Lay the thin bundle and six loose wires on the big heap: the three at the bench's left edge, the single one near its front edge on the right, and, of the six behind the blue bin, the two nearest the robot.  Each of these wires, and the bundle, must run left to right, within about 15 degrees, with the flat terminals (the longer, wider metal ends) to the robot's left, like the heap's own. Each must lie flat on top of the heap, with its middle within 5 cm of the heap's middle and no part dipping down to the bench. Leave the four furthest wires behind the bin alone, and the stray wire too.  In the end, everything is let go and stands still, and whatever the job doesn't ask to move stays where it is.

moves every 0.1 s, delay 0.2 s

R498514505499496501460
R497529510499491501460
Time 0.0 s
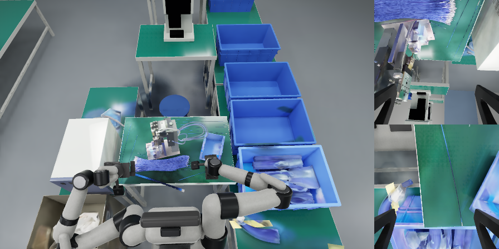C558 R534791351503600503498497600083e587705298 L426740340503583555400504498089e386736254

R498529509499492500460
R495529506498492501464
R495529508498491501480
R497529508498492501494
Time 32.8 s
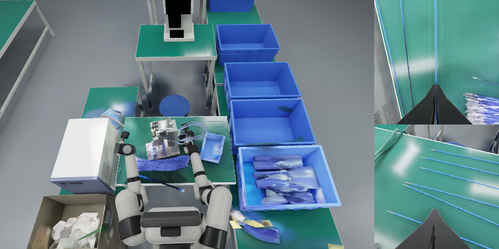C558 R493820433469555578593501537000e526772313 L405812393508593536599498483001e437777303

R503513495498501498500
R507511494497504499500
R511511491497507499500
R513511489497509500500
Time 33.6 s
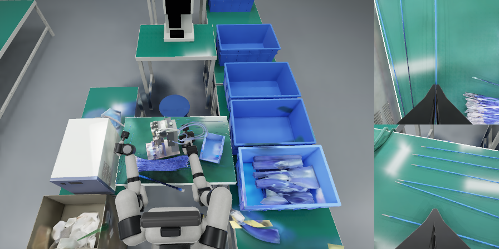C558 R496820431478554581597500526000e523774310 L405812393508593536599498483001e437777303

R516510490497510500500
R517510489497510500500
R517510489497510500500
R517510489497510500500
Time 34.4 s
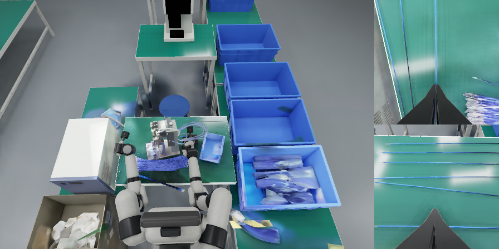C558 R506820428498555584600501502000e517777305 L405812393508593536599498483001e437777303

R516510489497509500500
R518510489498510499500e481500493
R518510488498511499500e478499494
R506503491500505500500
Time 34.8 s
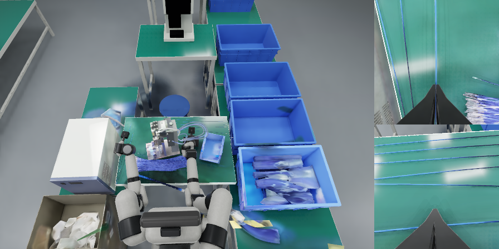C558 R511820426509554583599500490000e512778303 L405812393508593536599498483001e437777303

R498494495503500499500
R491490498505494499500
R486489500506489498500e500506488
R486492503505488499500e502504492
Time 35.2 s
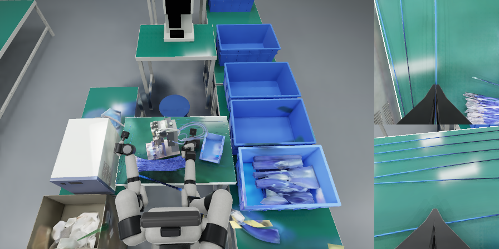C558 R509818424506551586600501492000e509779300 L405812393508593536599498483001e437777303

R487498502503489500500
R488497503502490500500
R495499502501495500500
R495498502501496500500
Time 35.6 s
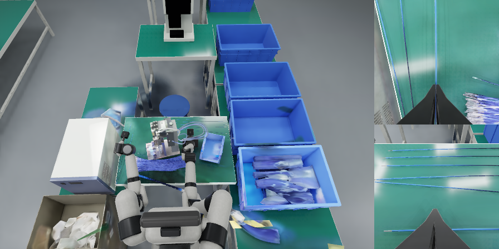C558 R505818424495548588600500505000e510780298 L405812393508593536599498483001e437777303

R493495504501495500500
R492495504501494500500
R493496504501495500500
R493496503502495500500
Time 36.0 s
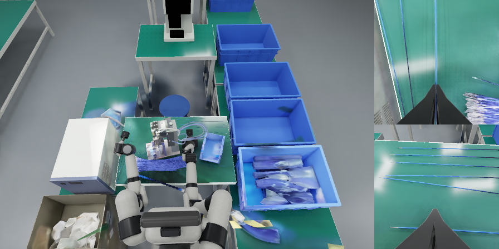C558 R503817425490547588599500511000e512781298 L405812393508593536599498483001e437777303

R493497503502494500500
R495498502501496500500
R498498502
R498498502
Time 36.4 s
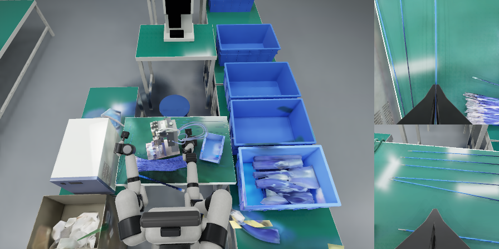C558 R501817425485546588599500517000e513781298 L405812393508593536599498483001e437777303

R499498502
R499498501
R499497501
R499498501
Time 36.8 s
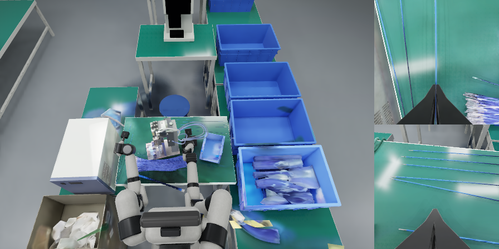C558 R500817425485546588599500517000e514781298 L405812393508593536599498483001e437777303

hold
hold
hold
hold
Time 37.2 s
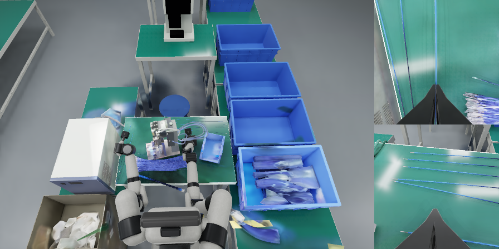C558 R500816426484546588598500518000e514780299 L405812393508593536599498483001e437777303

R500501508
R499501516
R500499522
R499495524
R497495524
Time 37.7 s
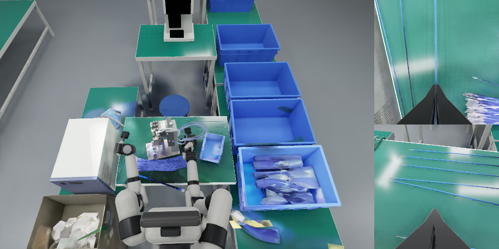C558 R500818431484547587598499519000e514777305 L405812393508593536599498483001e437777303

R498496522500500500500
R498496522
R498495523
R498501514497500499500
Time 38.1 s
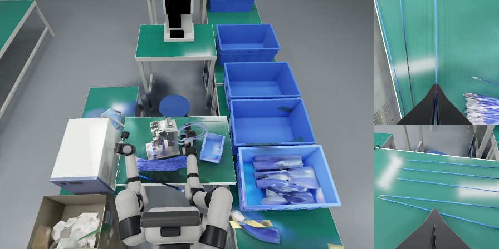C558 R499819438483547587598500519000e514771313 L405812393508593536599498483001e437777303

R498506504493500498500
R500509498494501499500
R501509497497501499500
R501512495497500499500
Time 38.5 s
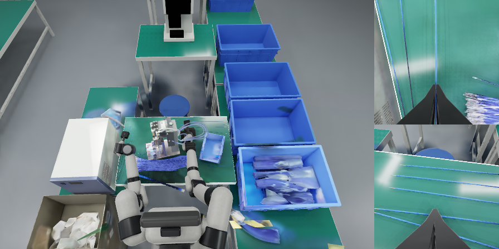C558 R498820441484551584598500519000e514765319 L405812393508593536599498483001e437777303

R501515494497500500500
R504511492497503500500
R507511488497505500500
R509512485497506500500
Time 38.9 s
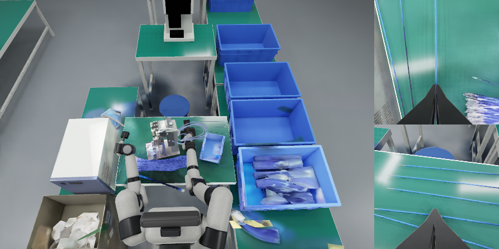C558 R498820442484552584598500518000e514765319 L405812393508593536599498483001e437777303

R509511485497506500500
R510511485497506500500
R509511485497506500500
R509511485497506500500
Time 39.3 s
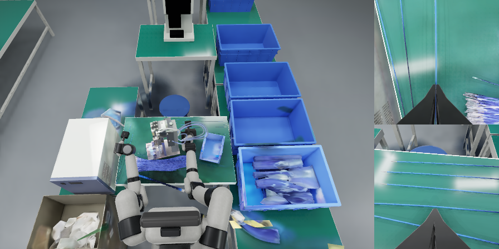C558 R502820438491552585599500510000e512769315 L405812393508593536599498483001e437777303

R509511485496506500500
R509510486496506500500
R509510486497507500500
R509510485497507500500
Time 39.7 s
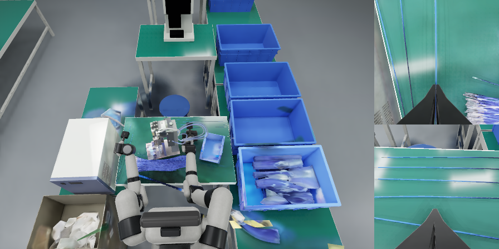C558 R505820435497553585600499504000e511771312 L405812393508593536599498483001e437777303

R509511485497506501500
R510511485497506501500
R510511485497506500500
R510511484496507500500
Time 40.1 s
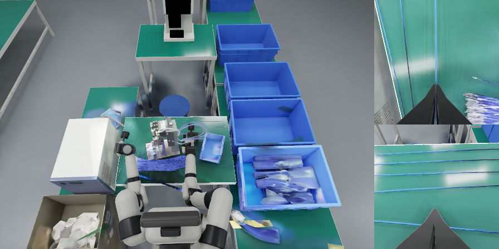C558 R508820432503553585600500497000e509773309 L405812393508593536599498483001e437777303

R509511485496507501500
R510511485496506501500
R510511484497506500500
R503503488500503500500
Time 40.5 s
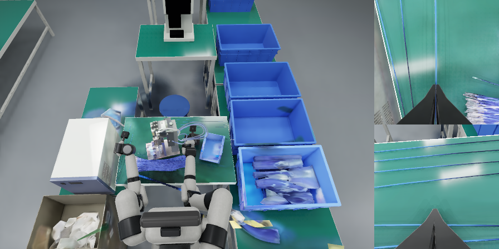C558 R512820429510554583599500488000e508775306 L405812393508593536599498483001e437777303

R495495493503499499500
R488490497506494499500
R485486501508490499500e502508487
R492493500505493499500
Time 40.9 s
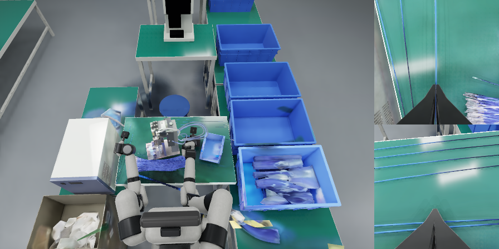C558 R510818427508551586600500490000e507777303 L405812393508593536599498483001e437777303

R499501498
R501503497
R501502498
R501502499
